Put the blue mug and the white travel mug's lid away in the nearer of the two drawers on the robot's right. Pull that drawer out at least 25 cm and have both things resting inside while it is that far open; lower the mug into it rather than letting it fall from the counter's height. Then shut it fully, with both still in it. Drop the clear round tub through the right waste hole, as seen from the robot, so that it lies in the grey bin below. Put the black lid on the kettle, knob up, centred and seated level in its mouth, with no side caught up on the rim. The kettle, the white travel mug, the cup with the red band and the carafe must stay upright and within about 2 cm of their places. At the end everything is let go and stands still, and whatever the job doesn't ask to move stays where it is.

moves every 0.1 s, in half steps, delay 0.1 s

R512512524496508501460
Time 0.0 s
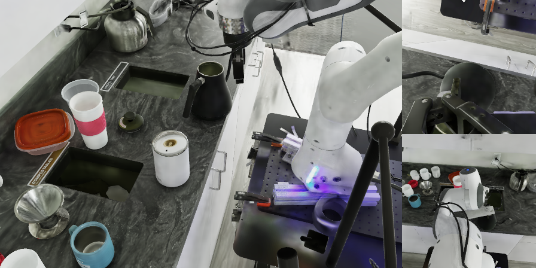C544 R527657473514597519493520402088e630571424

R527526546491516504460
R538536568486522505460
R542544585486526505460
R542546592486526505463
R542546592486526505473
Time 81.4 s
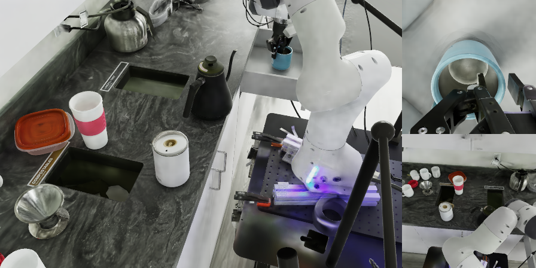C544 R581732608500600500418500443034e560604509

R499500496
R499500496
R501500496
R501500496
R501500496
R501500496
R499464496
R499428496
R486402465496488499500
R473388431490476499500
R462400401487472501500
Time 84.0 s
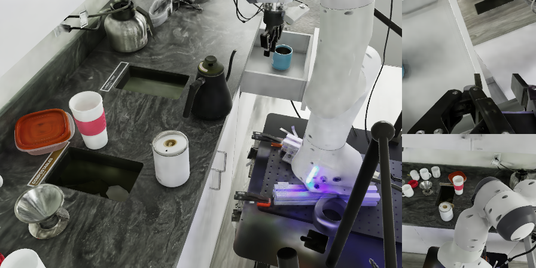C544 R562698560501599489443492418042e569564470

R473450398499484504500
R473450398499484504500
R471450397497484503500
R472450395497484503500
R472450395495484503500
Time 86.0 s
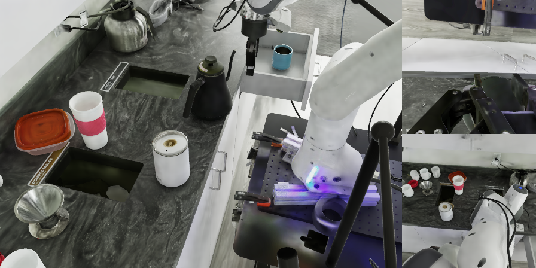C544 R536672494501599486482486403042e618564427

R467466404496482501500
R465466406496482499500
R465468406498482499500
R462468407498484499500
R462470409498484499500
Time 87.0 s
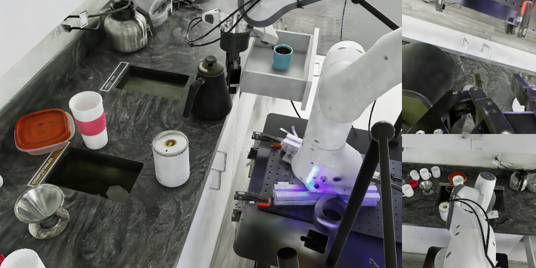C544 R518663460500599485506485401042e628568430

R445472419499482498500
R440476422499482498500
R435480425499482498500
R429486425499480498500
R426488427499480498500
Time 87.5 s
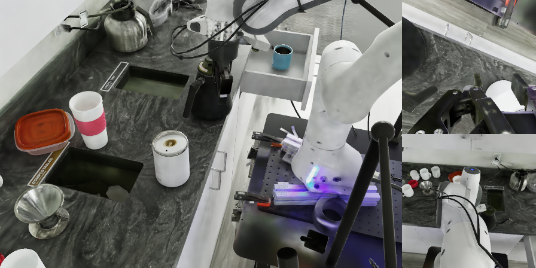C544 R509660445499599485518485403042e625566434

R422492426499480498500
R421494425501480498500
R418496427501480498500
R416500426501480498500
R416504426498480499500
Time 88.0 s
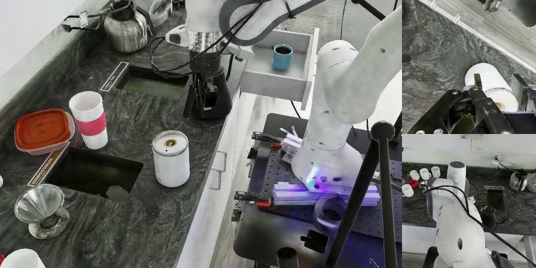C544 R499659433499599486530487405042e616562437

R418508429498480499500
R435506448499484498500
R443512456499482498500
R448512461499482498500
R451514464498482499500
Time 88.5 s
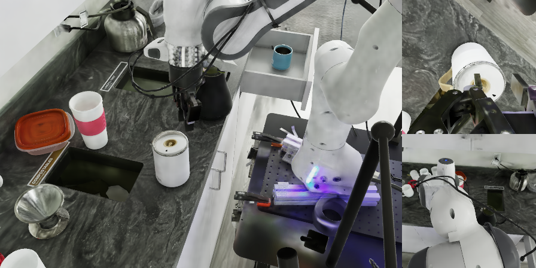C544 R488661421499599486539487409042e603558438

R455512467498484499500
R460512471498484499500
R465508474498486499500
R469506477498488499500
R472506480498488499500
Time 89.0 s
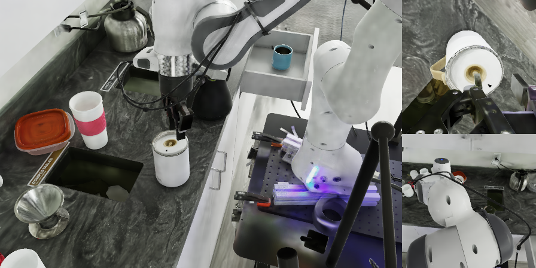C544 R483663417499599486545488412042e596556438

R472506480498488499500
R477504484498490499500
R479504486498492499500
R481504487498492499500
R482502489499492498500
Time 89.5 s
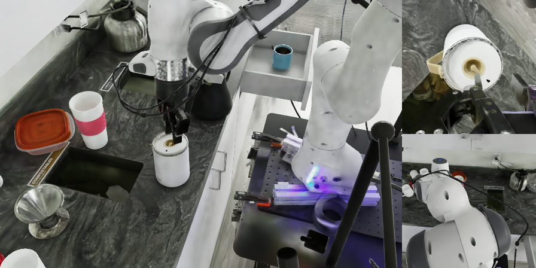C544 R482664415498599486548488413042e594556438

R484502490499492498500
R484500492499494498500
R486500492499494498500
R487498493499494498500
R487498493499494498500
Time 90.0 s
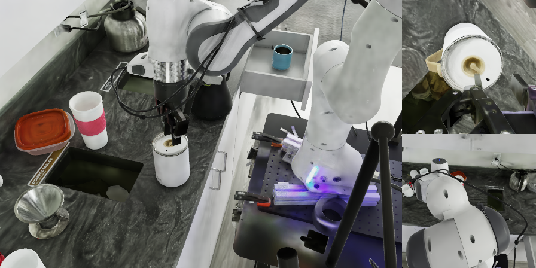C544 R481665415499599486549488414042e592556438

R489498495
R493500496
hold
hold
R506498502
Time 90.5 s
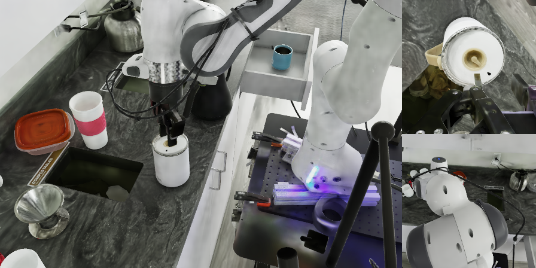C544 R479665414499599485551488415042e590556437

R508496502
R506496502
R505496503
R503498503
R503498503
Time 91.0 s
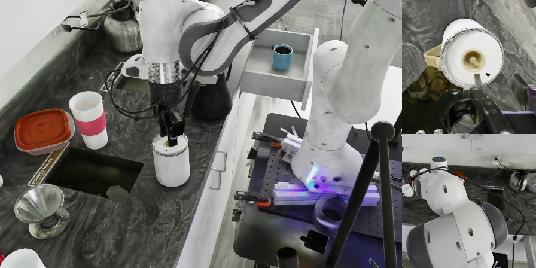C544 R479665414500599485551487415042e590556437

R504498501
R504498501
R504498501
R504498501
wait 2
R504502501
R504504501
R502504501
hold
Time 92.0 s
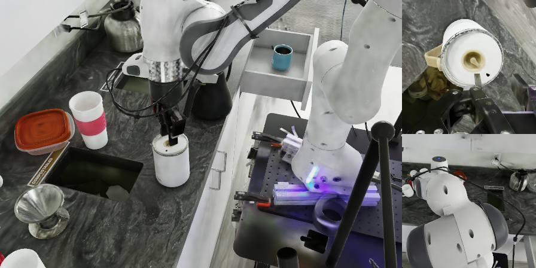C544 R479664414500599485551487415042e590556438

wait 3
R499508502
R501516502501500498500
R501520502
R499522504501500496500
R497524503
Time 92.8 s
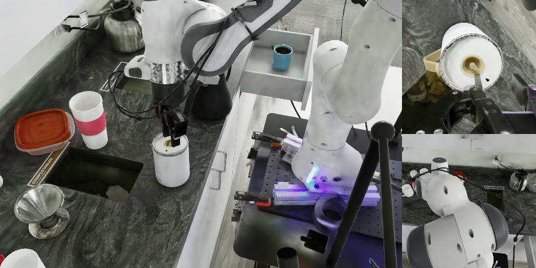C544 R481666414502599485551487415042e590556438

R495526505501500496500
R493528504
R489522503
R487518501
R485514500
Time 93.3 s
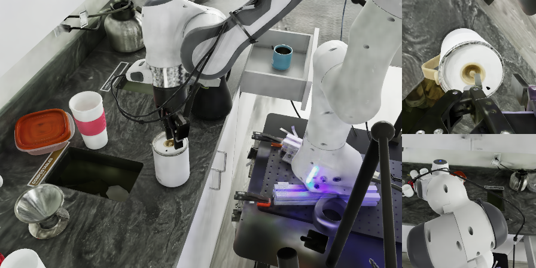C544 R482668415504599486550486415042e589556438

R485510500
R485510500
R485510500
R485510500
R489508501
R492504500
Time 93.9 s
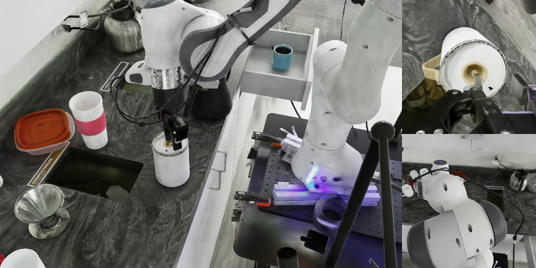C544 R481670415503599486550486415042e588556438

R494498500
R496496499
R496494499
R498496499
hold
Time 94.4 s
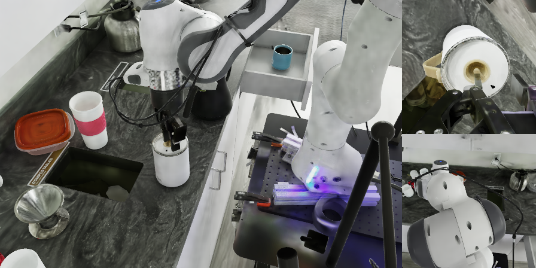C544 R480670415503599486550486415042e587556437

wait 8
R503498503
R503498503
hold
hold
hold
R503506503501502498500
